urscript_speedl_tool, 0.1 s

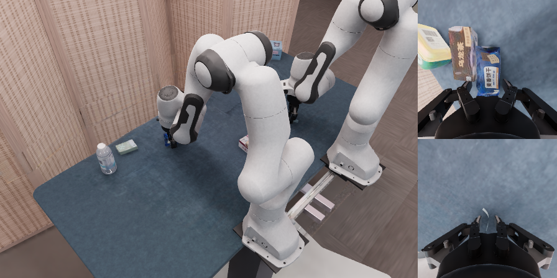R 386 1052 1122, 1 100 -1, 10 1 99, 33. L -153 1056 990, -6 97 24, 24 25 -94, 74. Camera 1078, 1 73 68, 100 -1 0

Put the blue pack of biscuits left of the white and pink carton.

speedl(in_tool([0.000, 0.000, 0.000, 0.00, 0.00, 0.00]), a=5) # right
rq_move(154) # right
speedl(in_tool([0.002, 0.002, -0.004, 0.00, 0.00, 0.00]), a=5) # left
rq_move(31) # left
